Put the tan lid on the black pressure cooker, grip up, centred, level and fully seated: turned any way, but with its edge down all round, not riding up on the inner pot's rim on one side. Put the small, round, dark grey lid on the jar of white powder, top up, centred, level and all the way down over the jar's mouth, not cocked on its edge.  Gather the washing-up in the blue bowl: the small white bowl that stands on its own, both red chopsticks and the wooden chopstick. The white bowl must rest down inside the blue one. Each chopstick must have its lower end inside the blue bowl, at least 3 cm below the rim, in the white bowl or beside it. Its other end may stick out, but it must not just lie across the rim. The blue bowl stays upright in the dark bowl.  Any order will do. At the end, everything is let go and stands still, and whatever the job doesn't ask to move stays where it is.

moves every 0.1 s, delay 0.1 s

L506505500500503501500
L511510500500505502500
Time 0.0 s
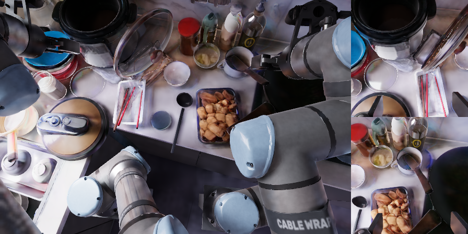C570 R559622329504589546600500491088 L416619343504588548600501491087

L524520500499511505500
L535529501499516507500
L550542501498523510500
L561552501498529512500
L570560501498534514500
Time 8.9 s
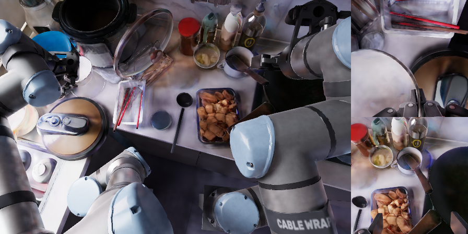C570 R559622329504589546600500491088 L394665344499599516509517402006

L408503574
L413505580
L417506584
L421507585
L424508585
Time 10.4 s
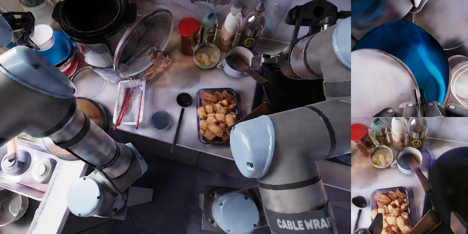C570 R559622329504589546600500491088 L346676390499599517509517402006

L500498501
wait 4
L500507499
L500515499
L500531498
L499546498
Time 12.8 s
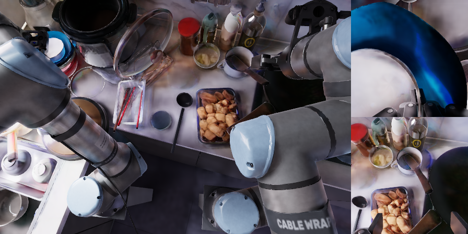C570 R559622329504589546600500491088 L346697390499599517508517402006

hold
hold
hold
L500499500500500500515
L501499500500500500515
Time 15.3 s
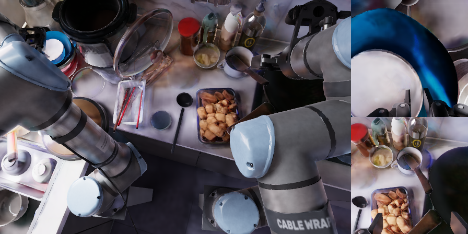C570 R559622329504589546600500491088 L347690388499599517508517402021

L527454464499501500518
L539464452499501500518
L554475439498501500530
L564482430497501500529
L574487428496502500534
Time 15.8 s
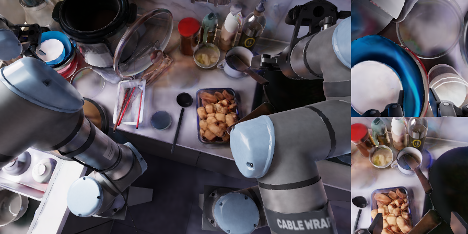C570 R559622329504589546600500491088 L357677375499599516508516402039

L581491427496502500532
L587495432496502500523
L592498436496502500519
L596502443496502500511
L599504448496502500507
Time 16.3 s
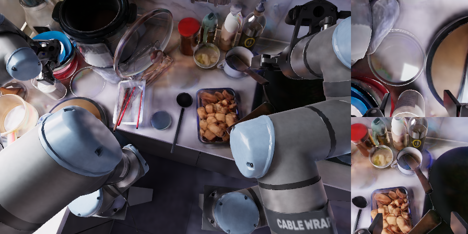C570 R559622329504589546600500491088 L383675355499599512505512401073

L602507452496502500508
L603508455497502500507
L604510457497502500508
L604511458497502500507
L603519460496502500508
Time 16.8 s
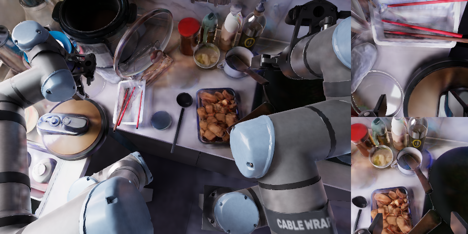C570 R559622329504589546600500491088 L414677342499600508503508400081

L601526461496502500507
L596541465496502500500
L590553469496502500500
L581567475496502500500
L574577479496502500500
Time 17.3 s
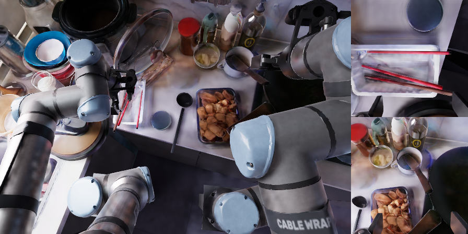C570 R559622329504589546600500491088 L443688332500600504501504400087

L563577483496501500500
L555574486497501500500
L543561489
L533550491498501500500
L522533494
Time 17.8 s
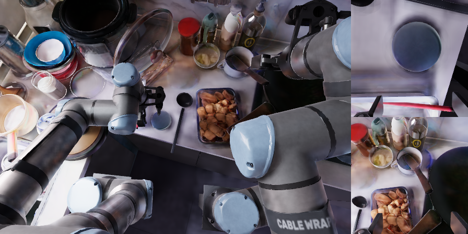C570 R559622329504589546600500491088 L460709328500600501500501400087

L513521496
L507511498
L504506499
L502503499
L501502499
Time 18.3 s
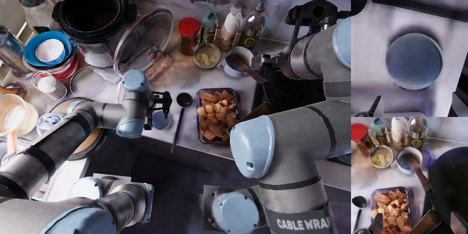C570 R559622329504589546600500491088 L463714327500600500499500400087

hold
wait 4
L500506501
L500513501
L500523501
L500531501
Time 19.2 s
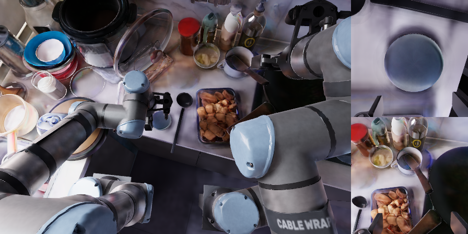C570 R559622329504589546600500491088 L463716327500600500499500400087

L500533500
L500533500
L503526500
L506519500
L509512500
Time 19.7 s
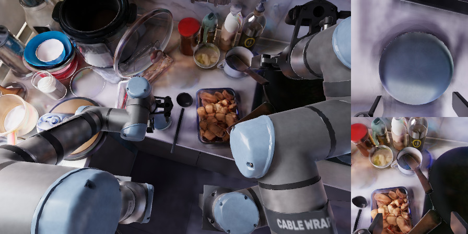C570 R559622329504589546600500491088 L464725327500600500499500400087

L511507500
L509504500500500500460
L507502501500500500460
L504501501500500500460
L502500501
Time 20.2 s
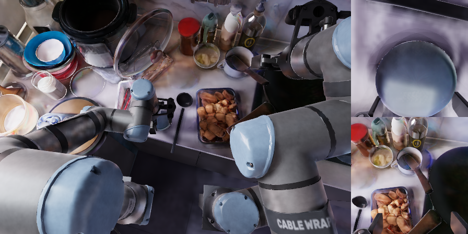C570 R559622329504589546600500491088 L466727326500600500499500400084

L501500501500500500460
L501500500500500500460
L501500500500500500460
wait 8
L500494501
L500488501
L500474501
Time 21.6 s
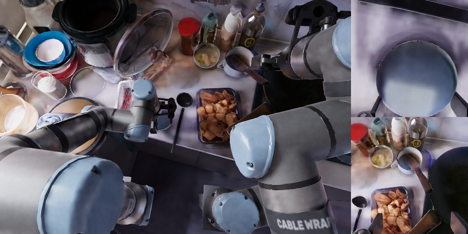C570 R559622329504589546600500491088 L467727326500600500499500400084

L500461501
L499444501
L499431501
L492426501500497500490
L485425500500494500490
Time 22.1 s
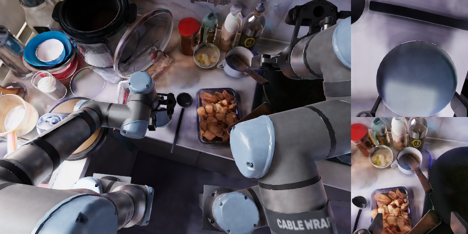C570 R559622329504589546600500491088 L467713327500600500500500400084

L465429499500483500490
L447432499501473500490
L427438500501462500490
L413442501501455500490
L401452504501451500490
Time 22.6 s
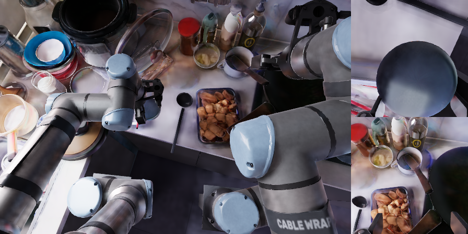C570 R559622329504589546600500491088 L453692327500600500524500403084

L394461506500449500490
L390473510500448500490
L387482513500448500490
L385489516500448500490
L384493517500448500490
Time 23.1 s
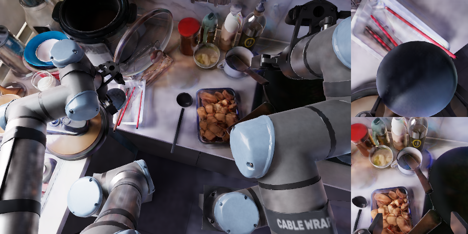C570 R559622329504589546600500491088 L421683330500600500570500429084

L383496518500450500490
L383498520500452500490
L383500521500464500490
L384502522500476500490
L392503521501486500490
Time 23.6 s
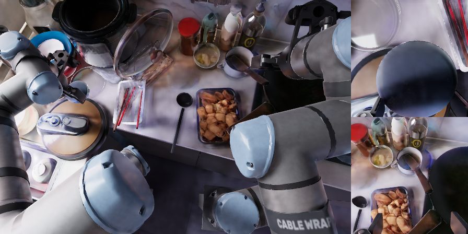C570 R559622329504589546600500491088 L386683336501600499595499468084

L401504520501493501490
L419504516501497501490
L435504513
L456503508
L473501505
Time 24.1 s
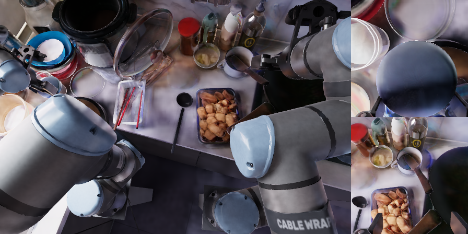C570 R559622329504589546600500491088 L360684341500600500596500474084

L485500503
L492500501
L495499501
L497499500
L498499500
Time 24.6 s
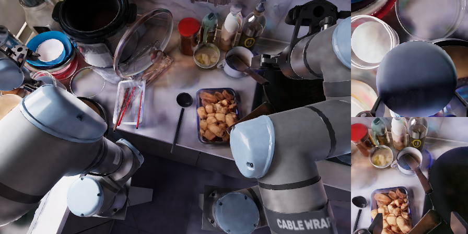C570 R559622329504589546600500491088 L358684342500600500596500474084

hold
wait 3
L495501506498500500490
L490501512496500501490
L480502525492500502490
L471504536488500503490
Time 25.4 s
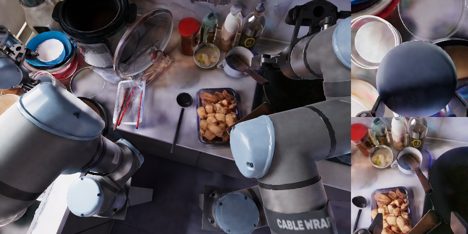C570 R559622329504589546600500491088 L355684344499600498596500474084

L466505543486500503490
L463506546485500504490
L470511538488500503490
L477515530491500502490
L486520519494500501490
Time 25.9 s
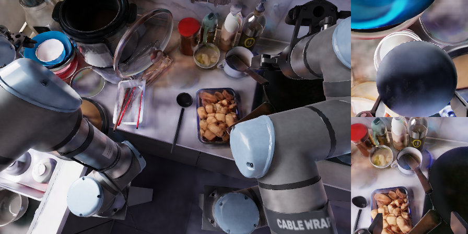C570 R559622329504589546600500491088 L345686355496599485596500474084

L492523511496500501490
L496521504499500500490
L498518500
L499514497502500499490
L499512495503500499490
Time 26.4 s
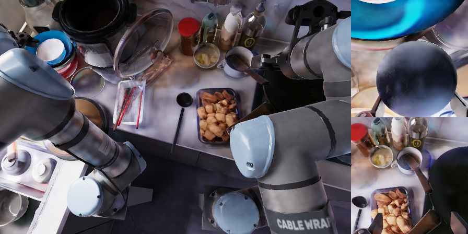C570 R559622329504589546600500491088 L343691358495598483596500474084

L500512496506500498490
L500512497509500497490
L501512499511500497490
L501512500513500497490
L501511500512500497490
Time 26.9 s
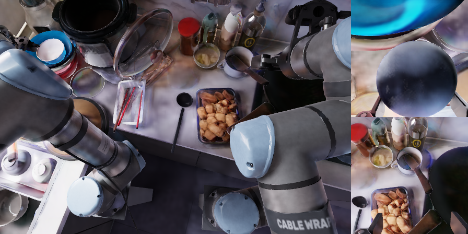C570 R559622329504589546600500491088 L343695357498600491596500474084

L501510500511500497490
L501507500508500498490
L501505500505500498490
L501503500503500499490
L501502500
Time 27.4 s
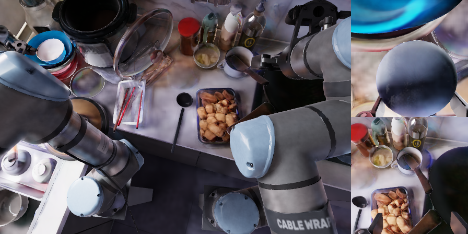C570 R559622329504589546600500491088 L343697357500600500596500474081

L502502500501500499460
L502502500500500499460
L502501499500500500460
L502501499500500500460
L502501499
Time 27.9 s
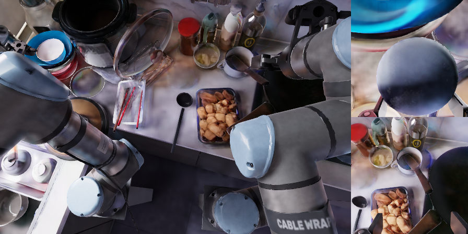C570 R559622329504589546600500491088 L342697357500600501596500474079

L502501499
L502501499
L502501499
L502501499
L502501499
L502501499
L502501499500500499514
L502501500500500499508
L502501500500500499508
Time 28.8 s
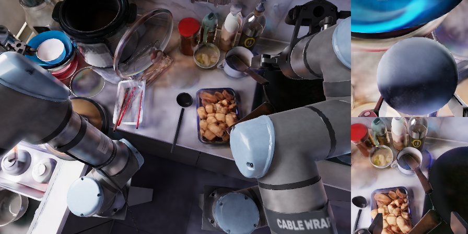C570 R559622329504589546600500491088 L343697357500600501596501474079

L502501500500500499508
L502501500500500500508
hold
hold
hold
hold
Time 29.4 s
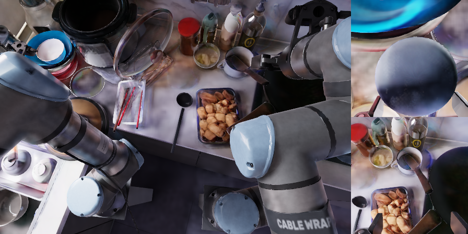C570 R559622329504589546600500491088 L343698357500600501596500474087

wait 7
L498499495
L497498489
L496489486
L496480484
L499473484500498499500
L502468483500496499500
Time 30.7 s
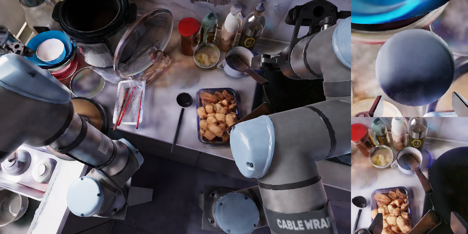C570 R559622329504589546600500491088 L342695354500600501597500474087

L511474480500485500500
L520481476500473500500
L533491468500458500500
L543499461499447500500
L551504456499438499500
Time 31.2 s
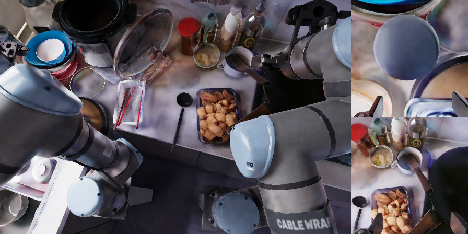C570 R559622329504589546600500491088 L348688347500600501600500499087

L556507453500433499500
L558509451500430500500
L560510450500429500500
L560510450500429500500
L560510450500429500500
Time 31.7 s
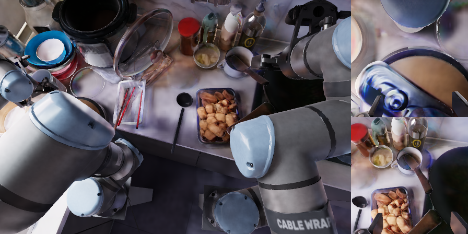C570 R559622329504589546600500491088 L365690333500600500577500564087

L555509454500435500500
L551509458500440500500
L541508466500452499500
L532506473500461499500
L521505482500474499500
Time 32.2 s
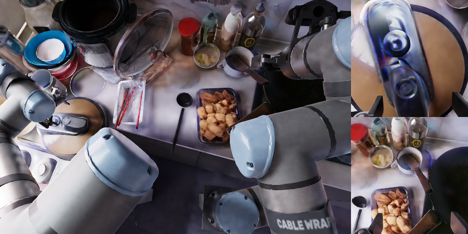C570 R559622329504589546600500491088 L380692320500600500525500597087

L513503489500484500500
L507502494500491500500
L504501497500496500500
L502501498
hold
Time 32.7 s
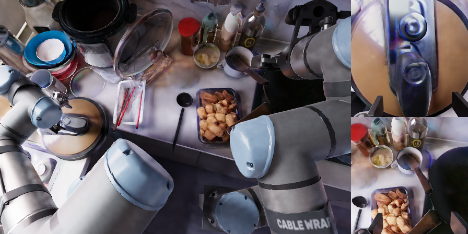C570 R559622329504589546600500491088 L384693318500600501512499599087

hold
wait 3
L499508500
L499516500
L499528500500499500500
L499538500
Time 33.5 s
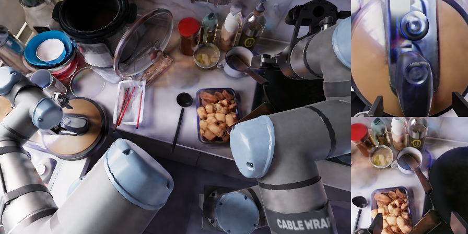C570 R559622329504589546600500491088 L384695317500600500511500599087

L500540500
L500538500
L500531500
L500524501
L500516501
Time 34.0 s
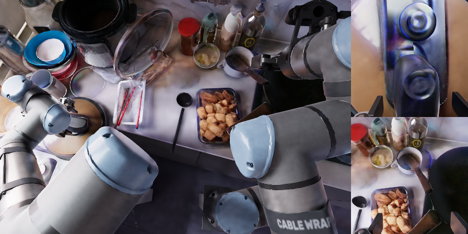C570 R559622329504589546600500491088 L384706317500600500510500599087

L500509501
L500505500500500500460
L500502500500500500460
L500501500500500500460
hold
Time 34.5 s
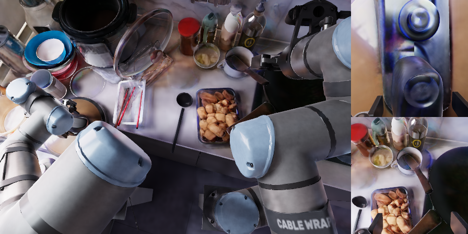C570 R559622329504589546600500491088 L384708317500600500510500599074

L500500501500500500460
L500500501500500500460
L500500501500500500460
L500500501500500500460
hold
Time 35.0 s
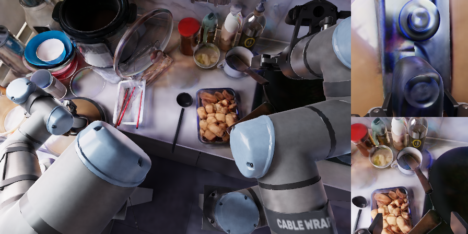C570 R559622329504589546600500491088 L384708317500600500510500599066

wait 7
L499498501500500499490
L498496501500500498490
L497492501499500495490
L495488501499500493490
L492484501499500491490
L491482501499500489490
L490481501499500488490
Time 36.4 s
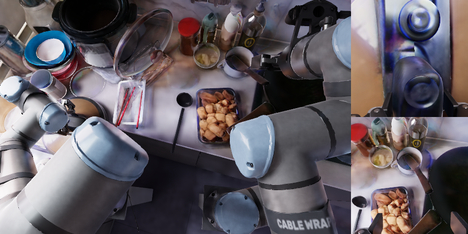C570 R559622329504589546600500491088 L383706317507600499510500599065

L489480501499500487490
L488479502499500487490
L487478502499500486490
L485476502498500484490
L483474503498500482490
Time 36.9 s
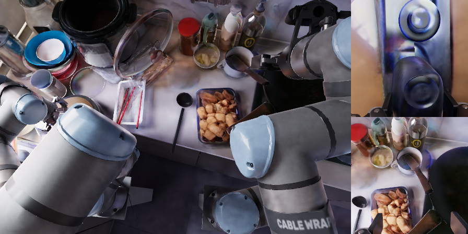C570 R559622329504589546600500491088 L380700318521598498510500599065

L481472503498500480490
L480471503498500479490
L479471503498500478490
L478471503497500477490
L476472503497500477490
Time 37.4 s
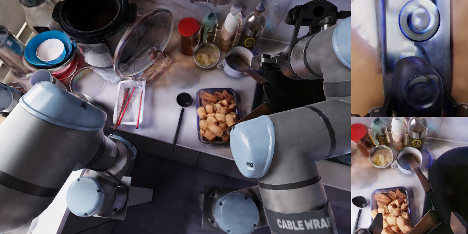C570 R559622329504589546600500491088 L374692318541591495510501599065

L475473503497500476490
L474475503497500476490
L474476504498500476490
L475480504498500478490
L476482503498500480490
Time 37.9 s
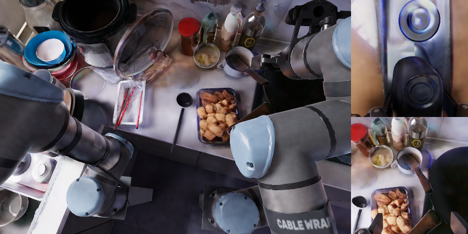C570 R559622329504589546600500491088 L367685319562578492511501599065

L479485503498500483490
L482487502498500486490
L484485502499500487490
L484483502499500488490
L485480502499500489490
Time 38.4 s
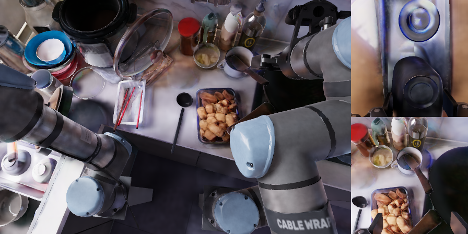C570 R559622329504589546600500491088 L361681320574566491511501599065

L486477502499500489490
L488478502499500491490
L490481501499500493490
L493486501499499495490
L496491501500499497490
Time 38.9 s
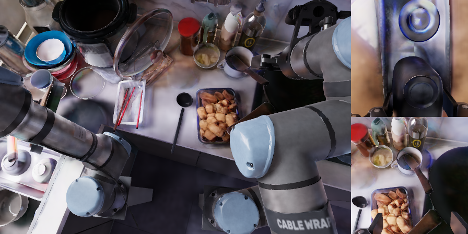C570 R559622329504589546600500491088 L357676320580559490511501599065

L498494501
L499496500
L500497500
L500498500
L500498500
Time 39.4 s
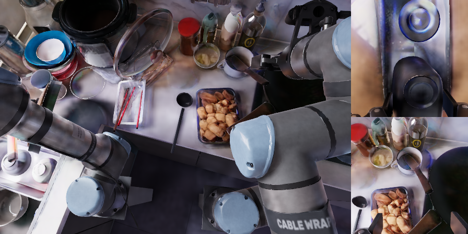C570 R559622329504589546600500491088 L357674320581558491510501599065

hold
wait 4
L500494500
L501489500
L501476501500499500490
L502466501500498500490
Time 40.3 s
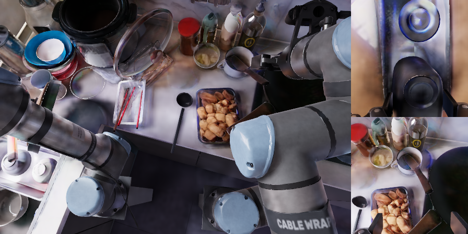C570 R559622329504589546600500491088 L357672320581558491510501599065

L503450502500496499490
L503437502499495499490
L507424507499493499490
L510414512499492499490
L517413525500486499490
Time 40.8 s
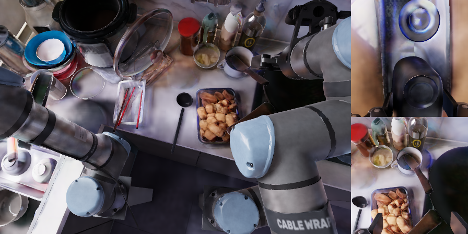C570 R559622329504589546600500491088 L358655322582557495506501600065

L523414536500480499490
L531421552500474499490
L537428564500469499490
L541434574500466500490
L544438579500464500490
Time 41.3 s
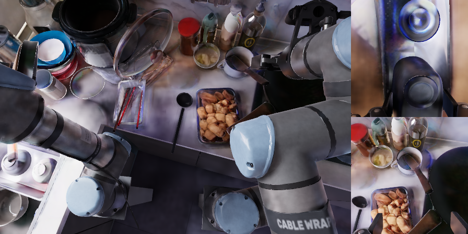C570 R559622329504589546600500491088 L367629338580557518477501597065

L545442584500464500490
L545445587500463499490
L544453589500463499490
L542460590501464499490
L538470587501466499490
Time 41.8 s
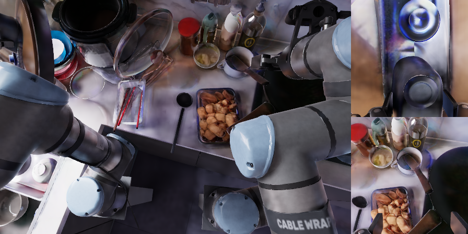C570 R559622329504589546600500491088 L378615361569558544445502584065

L535477584501467499490
L531485579501470499490
L529490574501472499490
L526494567502475499490
L524496562502477499490
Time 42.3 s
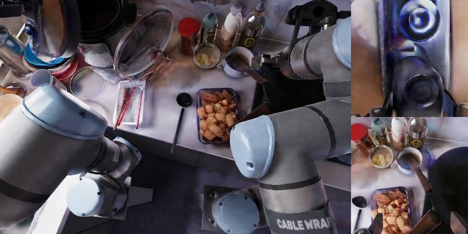C570 R559622329504589546600500491088 L387611385551558563421502562065

L521497553502480499490
L518498547502483499490
L514499537501486500490
L511500530501489500490
L507501520501493500490
